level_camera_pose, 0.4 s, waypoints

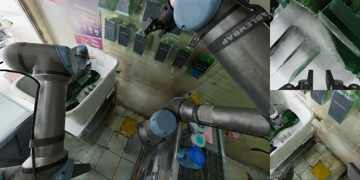R 129 227 515, -20 88 43, 92 2 40, 88. L -323 816 721, 0 100 -1, -34 1 94, 24. Camera 663, 15 80 59, 98 -19 0
R532557379480588543592502540088 L419704430500600499466501594024

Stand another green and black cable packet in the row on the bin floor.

L400700441500600500426500567024
